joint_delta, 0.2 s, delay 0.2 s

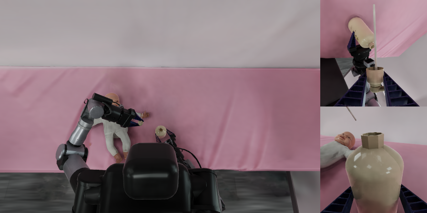R joints 16 -19 32 -89 2 -25 -86, 310 -58 65, 85 51 -10, 52 -86 0, 73. L joints -36 45 -13 -105 97 88 11, 327 59 264, -8 -73 -67, 63 -56 54, 30. Camera 79 -49 1236, 34 -1 -94, -1 -100 0

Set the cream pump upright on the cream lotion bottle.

R500500500500500500500460 L472431467511527451234470
